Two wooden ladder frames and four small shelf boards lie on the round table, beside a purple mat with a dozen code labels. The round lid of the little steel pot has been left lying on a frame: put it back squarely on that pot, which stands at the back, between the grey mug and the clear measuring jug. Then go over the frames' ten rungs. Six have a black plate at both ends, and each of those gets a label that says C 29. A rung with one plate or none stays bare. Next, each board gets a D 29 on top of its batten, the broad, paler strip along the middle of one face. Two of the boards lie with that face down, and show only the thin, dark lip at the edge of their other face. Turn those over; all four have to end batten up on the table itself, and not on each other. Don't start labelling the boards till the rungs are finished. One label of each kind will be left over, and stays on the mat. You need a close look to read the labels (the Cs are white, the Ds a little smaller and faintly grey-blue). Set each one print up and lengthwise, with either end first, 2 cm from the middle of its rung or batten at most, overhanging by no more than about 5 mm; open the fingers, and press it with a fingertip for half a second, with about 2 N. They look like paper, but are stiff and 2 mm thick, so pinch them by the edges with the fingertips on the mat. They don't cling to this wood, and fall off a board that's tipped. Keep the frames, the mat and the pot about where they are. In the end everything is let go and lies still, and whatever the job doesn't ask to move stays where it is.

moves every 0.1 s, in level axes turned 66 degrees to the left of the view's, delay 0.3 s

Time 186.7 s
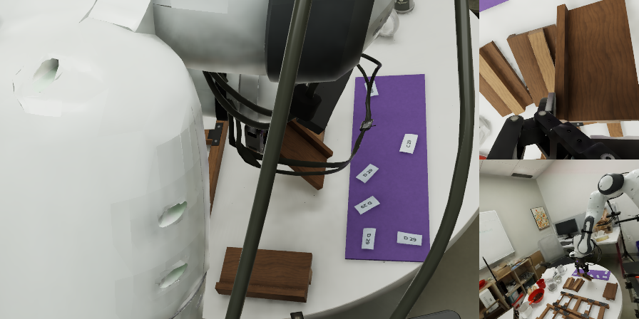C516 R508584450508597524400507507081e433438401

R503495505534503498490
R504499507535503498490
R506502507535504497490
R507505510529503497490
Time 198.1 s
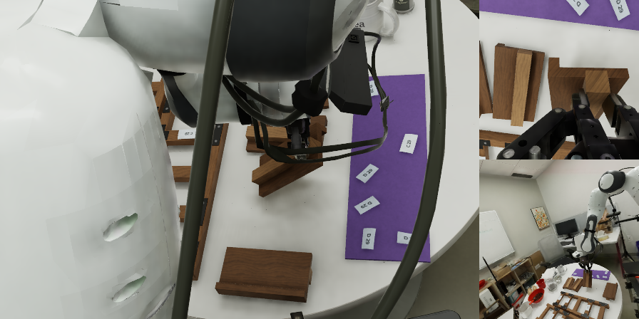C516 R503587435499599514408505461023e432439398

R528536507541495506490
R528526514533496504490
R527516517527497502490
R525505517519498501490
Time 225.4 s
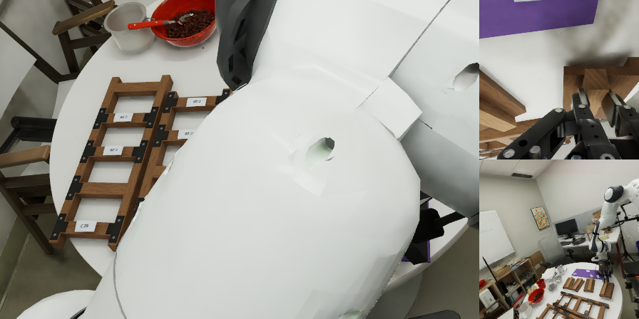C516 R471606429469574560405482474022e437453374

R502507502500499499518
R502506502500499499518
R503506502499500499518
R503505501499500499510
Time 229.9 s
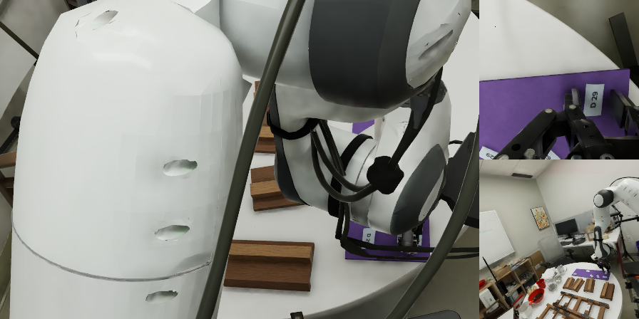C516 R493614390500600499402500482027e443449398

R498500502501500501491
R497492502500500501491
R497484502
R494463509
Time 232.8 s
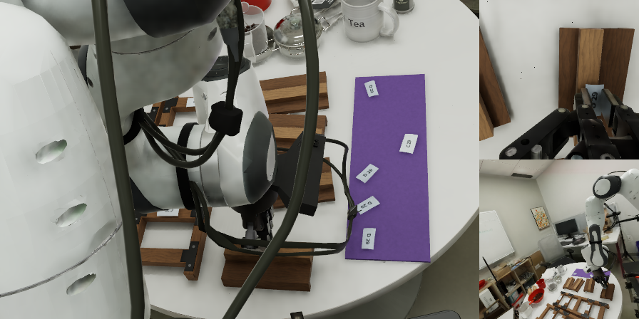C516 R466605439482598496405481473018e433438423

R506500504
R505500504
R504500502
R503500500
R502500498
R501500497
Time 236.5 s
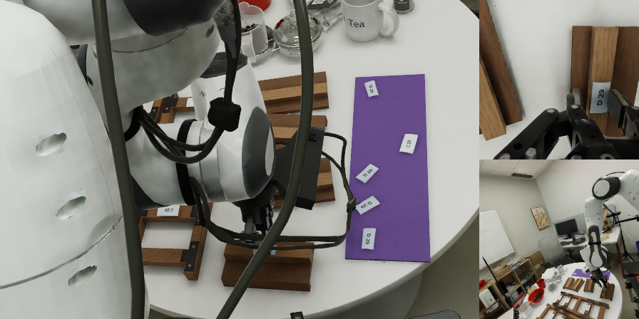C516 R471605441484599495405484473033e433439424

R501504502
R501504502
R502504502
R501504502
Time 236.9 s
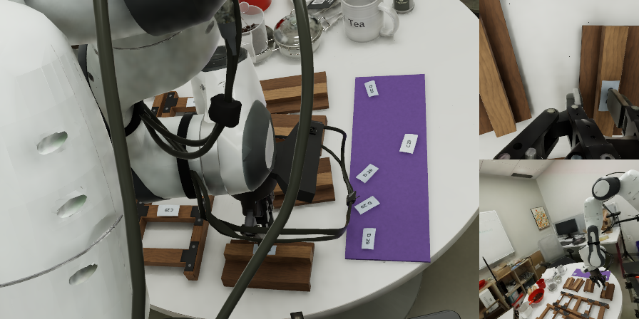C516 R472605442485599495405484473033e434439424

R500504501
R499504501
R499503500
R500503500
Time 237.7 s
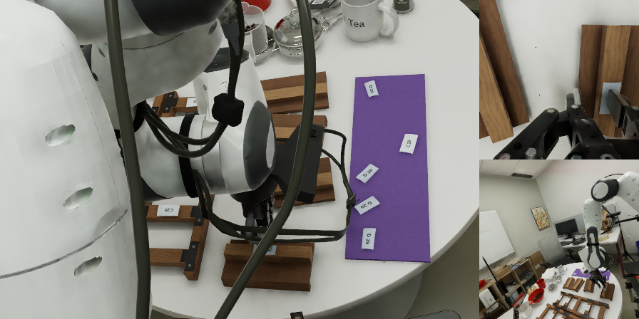C516 R472607442482598495405482473033e435441425

R501505501
R501505501
R501504501
R502503501
R502501501
R502501501
R502501501
R502501501
R502501501
R502501501
R502501501
R502501501
R501502501
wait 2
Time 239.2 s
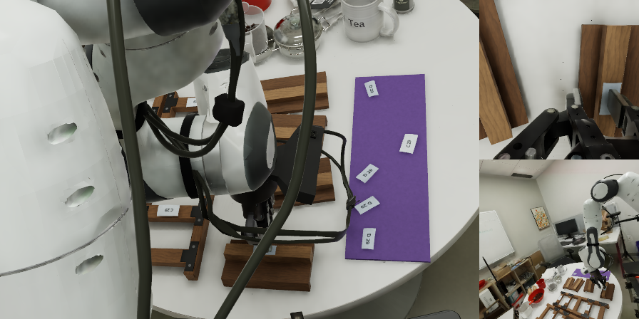C516 R472607442482598495405481473033e435441425

R500497500
R499492500
R499486500
R499479500
R499473500
R497467499
R501466482499506499500
R505467465499511498500
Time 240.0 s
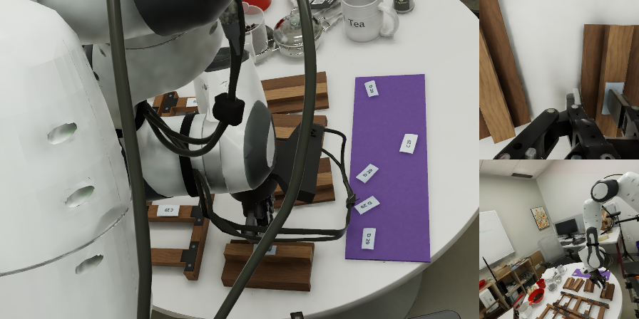C516 R473607442483598495405482473033e435441425

R512473442498525495500
R516479426498537492500
R517490422498551490505
R516499426499560489505
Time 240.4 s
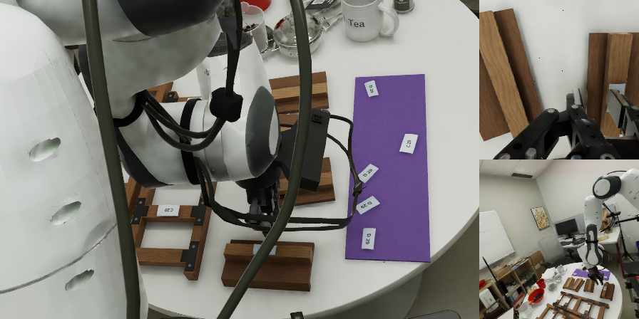C516 R478601436486599495403485481033e432438422

R510511443500567490507
R507521459501571492500
R502526476501569495500
R500527487501567498500
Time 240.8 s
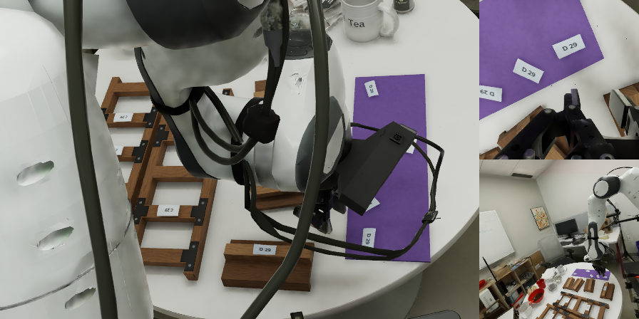C516 R486600413496600498407497536038e434438416

R501522496501557499500
R503517500501549499500
R503512503501534499500
R502509504501522499500
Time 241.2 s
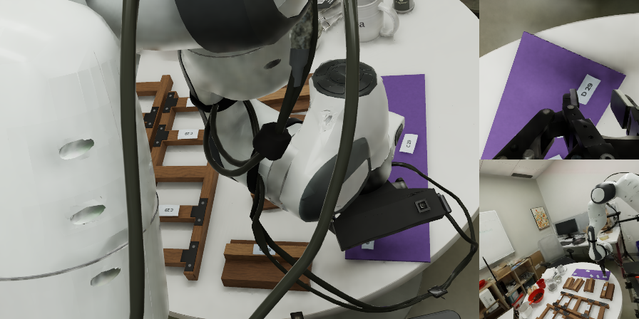C516 R486608405499600499450500587040e439443415

R500506504501513500500
R499504503502507500500
R499502503502504500500e501500492
R499500504502503500500
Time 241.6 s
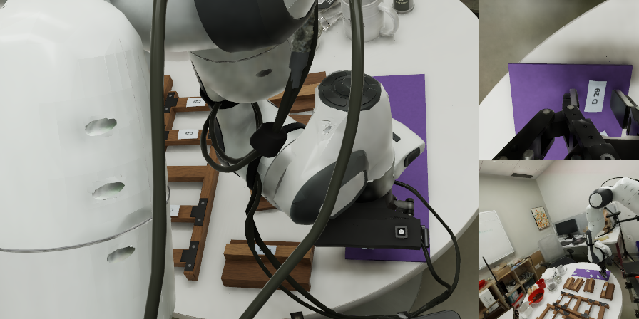C516 R487613405499600499475501597040e443447417

R499499504502503500500
R499499503
R499499503
R499499503
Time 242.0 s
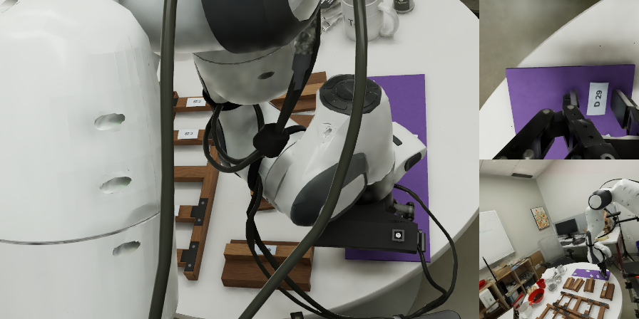C516 R487614405499600498477501597040e444449417

R499499503
R499499503
R499499503
R499499503
R499499503
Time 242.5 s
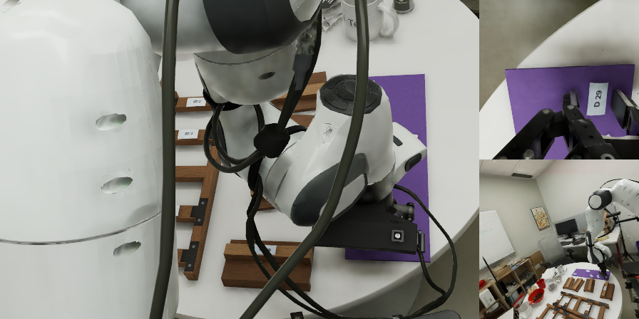C516 R487614405499600499478501598040e444449416

R499499503
R499499503
R499499503
R499499503
R499499503
R499499503
R499499503501500499468
R499500503501500499468
R499500502501500499471
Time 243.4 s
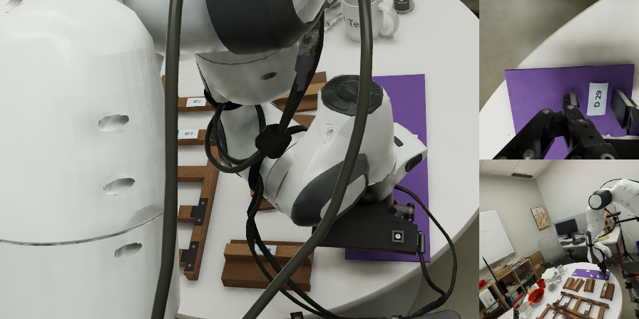C516 R487614405499600499479501598040e444449416

R499501498501501500481
R499501496500501500490
R498500496501501500490
R498492496500501500490
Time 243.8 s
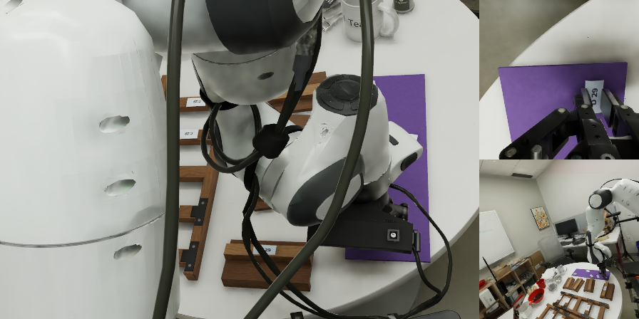C516 R487614407500600500478500598018e443448416

R499483497
R502464508501507499490
R505445519502514497490
R511444550506527495490
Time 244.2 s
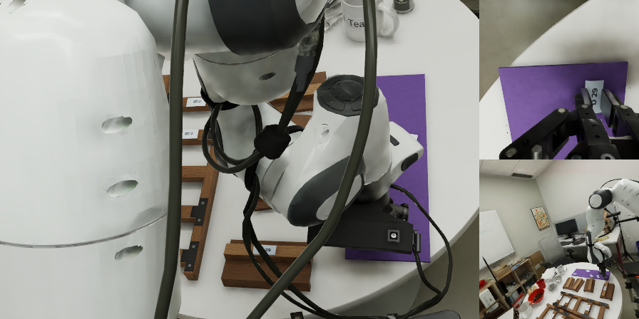C516 R487613407500600500479500598018e443447416

R512450576509538493490
R509466585512549493490
R506482583513557494490
R505494564512561497490
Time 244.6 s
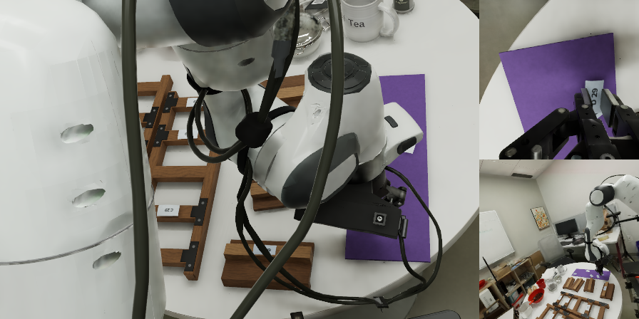C516 R494603414507600501501499600018e438443421

R507502547512562499490
R507508531510556502490
R507512521509551503490
R505512514506538503490
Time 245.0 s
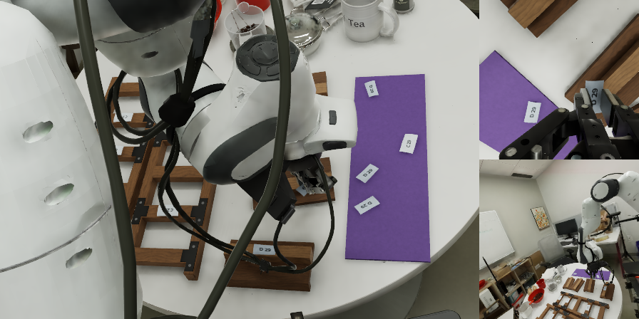C516 R497599437514599507556486582018e434442430

R503510511505526502490
R502507509503515501490e503507507
R501504507502508501490
R500502506502504501490
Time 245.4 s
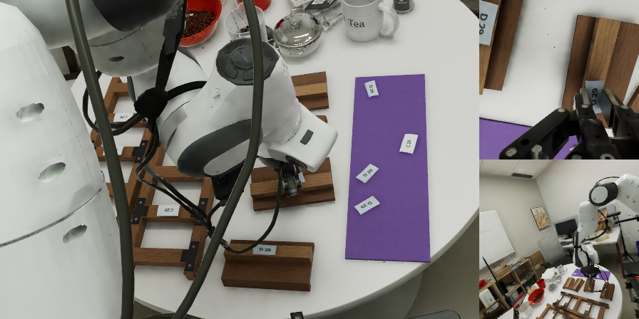C516 R499602442516598507583483553018e435445435

R499501506
R498500506
R498500507
R498499506
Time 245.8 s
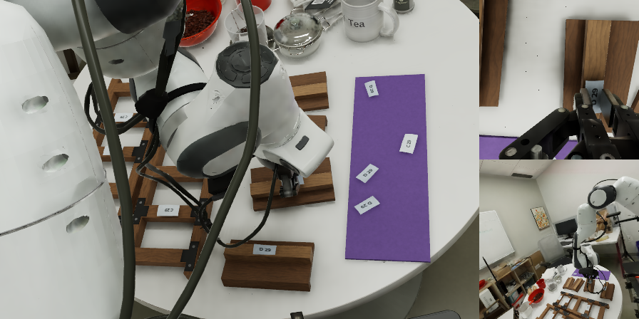C516 R499605443516599507588483544018e437447437

R498498506
R497498506
R497497506
R497497506
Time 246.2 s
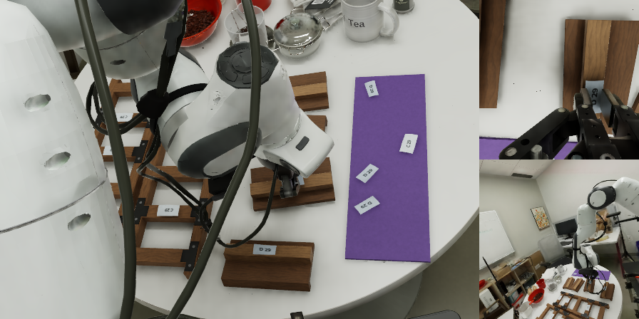C516 R500606443516599507588483544018e437447437

R498497505
R498497503
R499497502
R499497501
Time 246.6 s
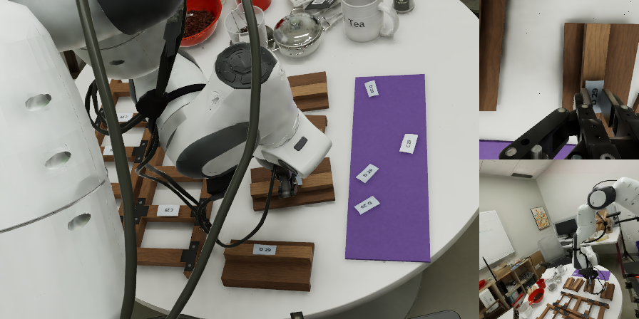C516 R499606444515599507588483544018e437448437

R499497501
R499497501
R499497501
R499498500
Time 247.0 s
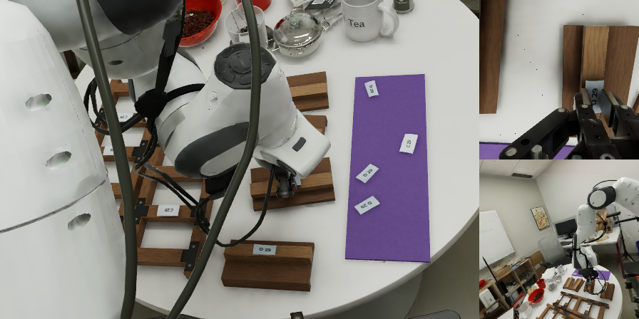C516 R499606444515598508588483543018e437447437

R498499500
R498499499
R498500498
R498500498
R498502497
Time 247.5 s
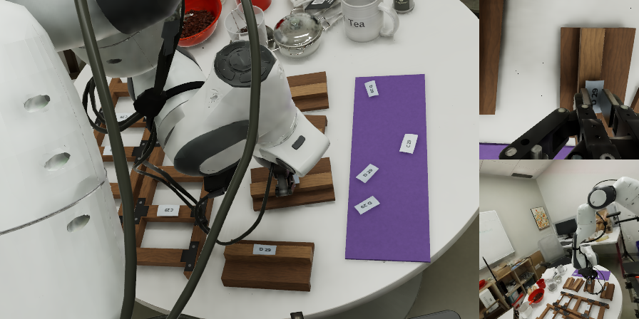C516 R499605445515598509589482543018e437447437

R498503496
R499503496
R499503497
R500503497499500499515
R500503498499500499515
R501502498499499499515
R501501498499499499506
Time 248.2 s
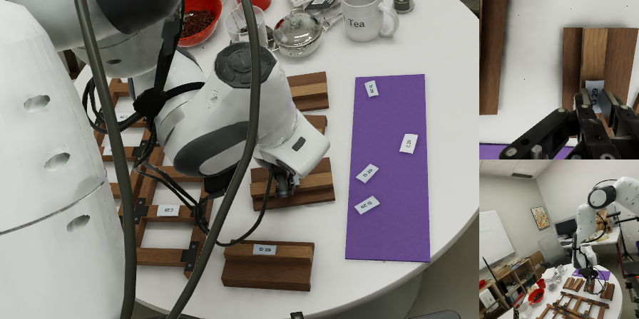C516 R499605444515598508589483543018e437447437

R502499497
R502497497
R507495500
R513494502
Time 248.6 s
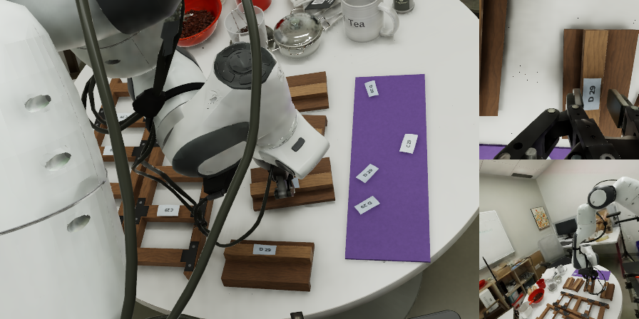C516 R499605445515598509589483543033e437447437

R516494503
R517495506
R514498506
R510501505
R507504503
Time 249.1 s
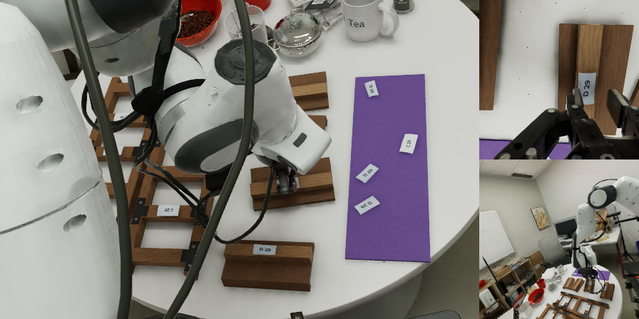C516 R501604444516598508588482544033e436447438

R505505502
R505506502
R505507502
R505508502
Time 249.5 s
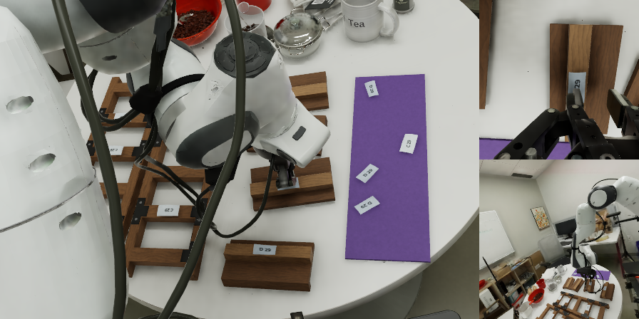C516 R502603445516598508588482544033e436447439

R504510501
R505511502
R505512502
R506512502
R506511502
R507510502
R507509502
R508506502
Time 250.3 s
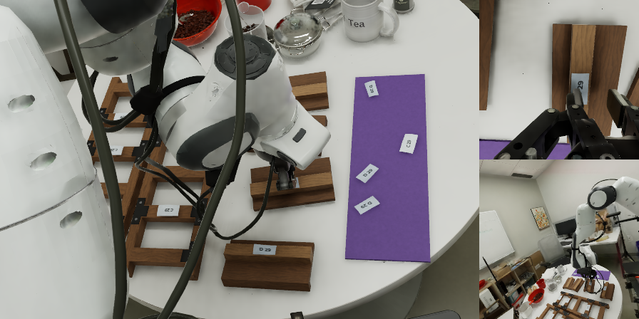C516 R502604445516598508588482544033e436447439

R507505502
R506504502
R505504501
R505504501
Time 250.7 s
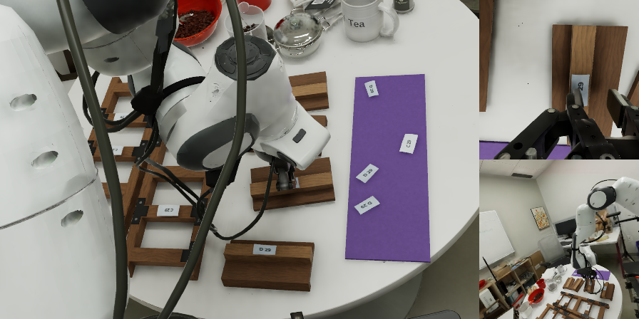C516 R502605445516598508588482544033e436448439

R504504501
R504505501
R504505500
R503504500
R502503499
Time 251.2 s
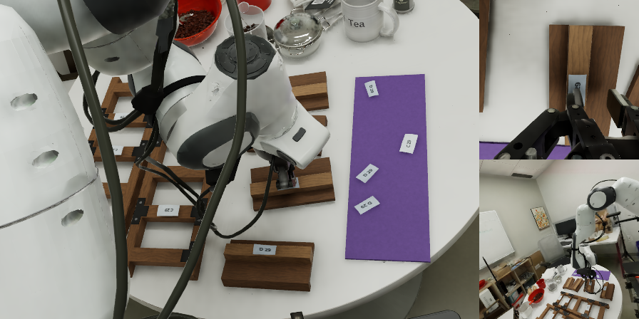C516 R503605446516598508588482544033e437448439

R501501499
hold
hold
hold
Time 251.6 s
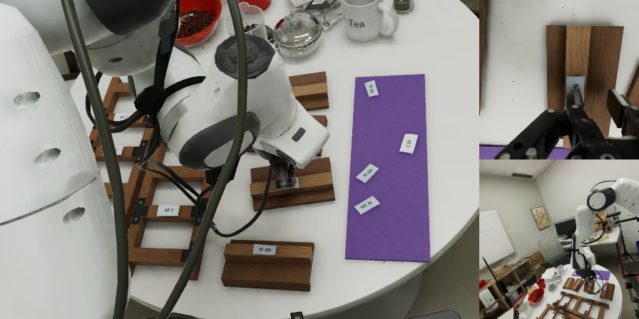C516 R503606446516598508588482543033e437449439

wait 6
R500496499
R499492499
R498486500
R496480502
R494476502
R493472501
R490474482501497503500
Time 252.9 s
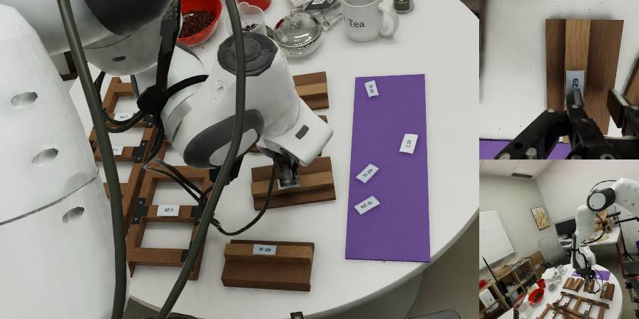C516 R505605444516598507588482544033e437449439

R486477461500495505500
R482484439498491509505
R481490426496486511505
R481501435496481511506
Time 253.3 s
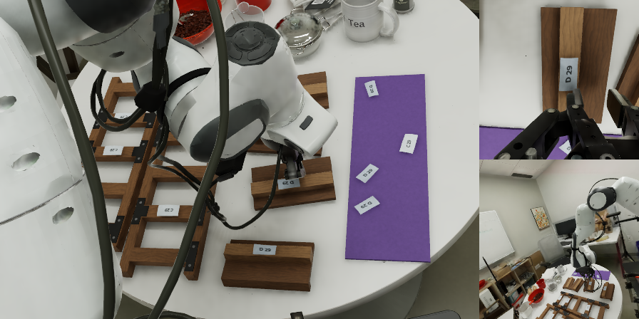C516 R507602441516599505588483545033e436447440

R483510448497478511500
R485518470499476508500
R489523485500476506500
R494521497501478503500
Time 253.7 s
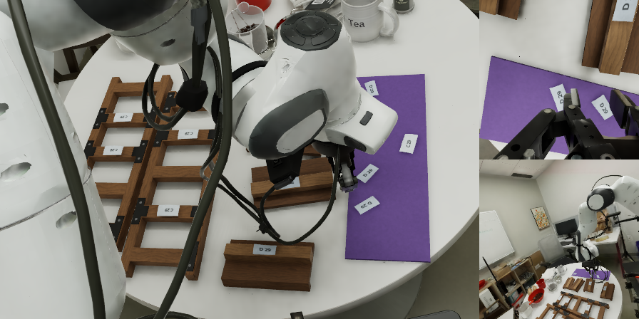C516 R504603417505600500582496557040e438447434

R497518504502481501500
R500512506502486500500
R501507506502490499500
R502503505502494498500
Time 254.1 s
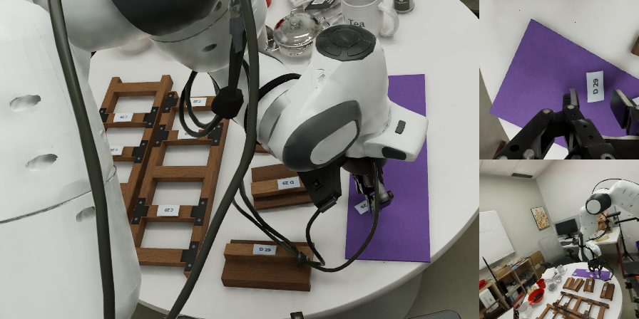C516 R501609410499600498570502571040e442450431

R502501506502495498500
R502499506502496498500
R501498506502497498500
R501499506502498498500
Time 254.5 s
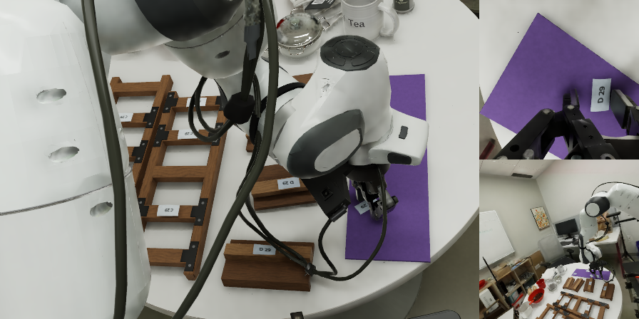C516 R501614410498600498564502576040e444453430

R501500506502498498500
R501500506502498498500
R501500506502498498500
R501500506502498498500
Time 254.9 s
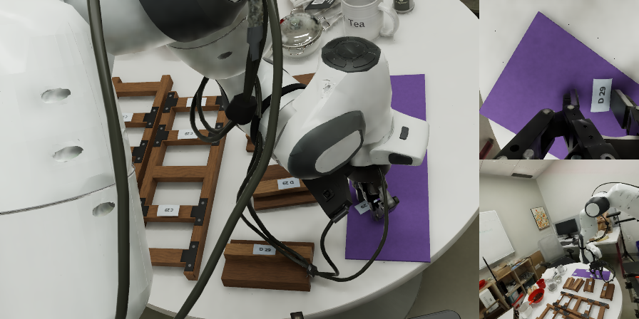C516 R501614410498600499564502577040e445454430

R501500506502498498500
R501500506501498498500
R501500506501498498500
R501500506501498498500
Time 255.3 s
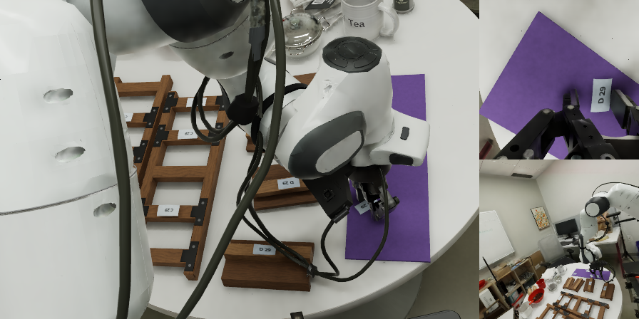C516 R501614410498600499564502577040e445454429

R501500506501498498500
R501500506501498498500
R501500506501498498500
R501500506501498498500
R501500506501498498500
R501500506501498498500
R500499503501498498500
R499498500501498498500
R499493500501498498500
R499488500
R499484500
R499480500
R500484503
R499488509502498499500
R498492513502498499500
R498496513502498499500
R498497513502498499500
